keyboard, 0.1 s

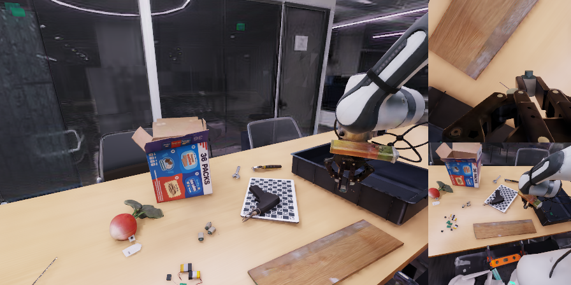R 406 360 587, 1 100 2, -88 0 48, 18. Camera 506, -1 32 95, 100 2 0

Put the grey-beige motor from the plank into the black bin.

> d11 r2 w10 e1 x18
